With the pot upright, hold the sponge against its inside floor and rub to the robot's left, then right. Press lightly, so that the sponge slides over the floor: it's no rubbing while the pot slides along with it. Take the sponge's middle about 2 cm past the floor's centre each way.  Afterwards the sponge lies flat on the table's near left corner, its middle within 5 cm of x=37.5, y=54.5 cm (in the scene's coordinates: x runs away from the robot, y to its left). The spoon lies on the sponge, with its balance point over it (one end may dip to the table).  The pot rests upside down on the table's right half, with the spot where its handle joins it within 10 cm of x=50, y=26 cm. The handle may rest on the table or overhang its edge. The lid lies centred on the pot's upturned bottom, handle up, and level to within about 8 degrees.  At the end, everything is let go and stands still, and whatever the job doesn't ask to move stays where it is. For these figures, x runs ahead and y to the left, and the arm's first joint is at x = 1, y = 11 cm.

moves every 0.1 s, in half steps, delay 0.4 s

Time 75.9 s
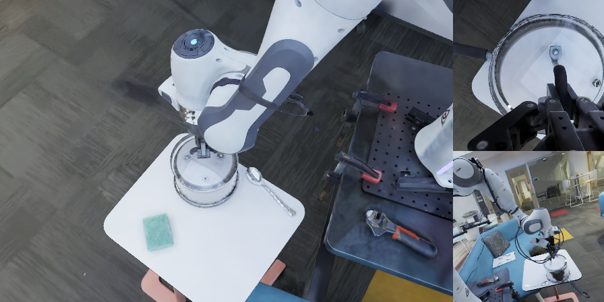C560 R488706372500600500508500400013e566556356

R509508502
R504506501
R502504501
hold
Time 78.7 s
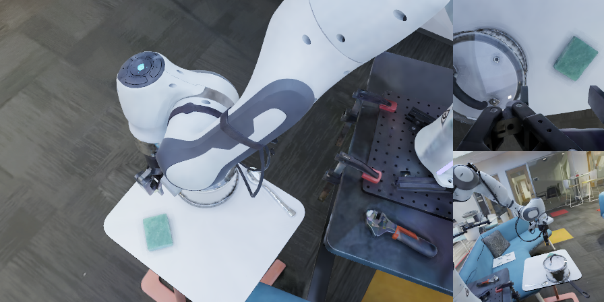C560 R471695345501600498428499430068e566561340

R463564473504534501505e468568482
R466558478502530501505
R468554480502528501500
R470550479499524502500
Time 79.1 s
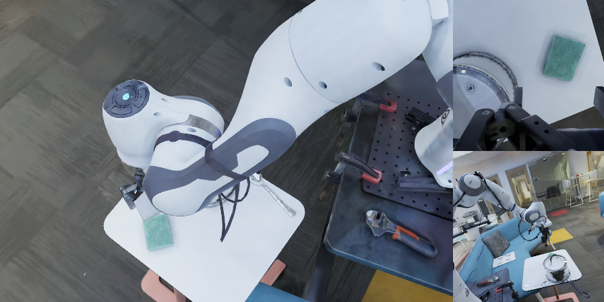C560 R466704338501600499413501451077e562569335

R475548480499522502500
R478538483499516502500
R480534484499514502500
R481532482499514502500
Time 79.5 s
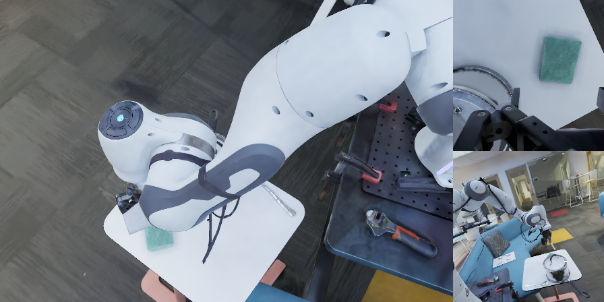C560 R463709336501600501408501462082e560576333

R482532484499514502500
R484534482499514502500
R485534483499512502500
R486530486499510502500
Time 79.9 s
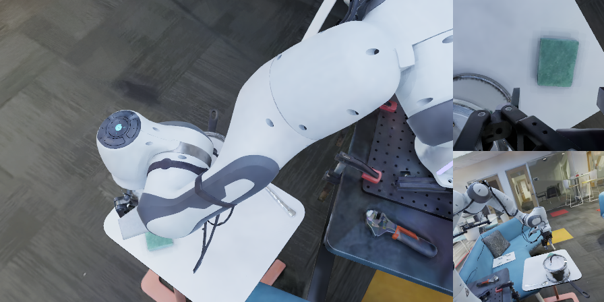C560 R462713335501600501406501467082e558579332

R486524486499508502500
R487520487499506502500
R487518487499506502500
R489516489497506500500
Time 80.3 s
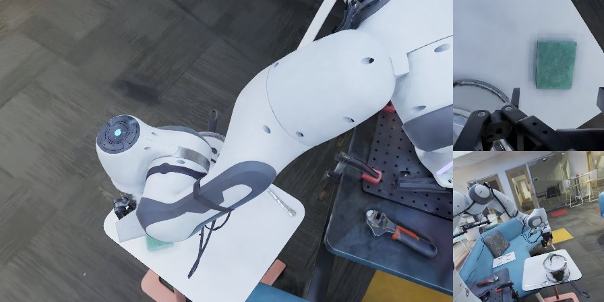C560 R462715335501600501404501471082e558581332

R489516489497506500500
R491516493
R494512495
R496508499
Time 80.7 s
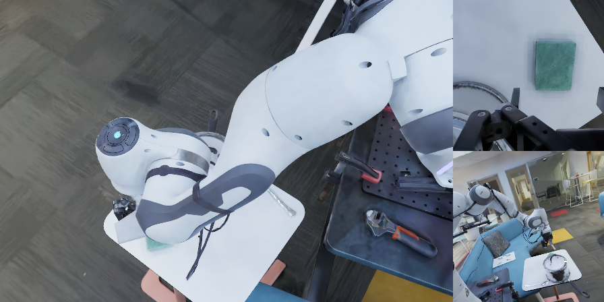C560 R461715334501600501404501472082e557582332

hold
hold
R500496500
R503496500
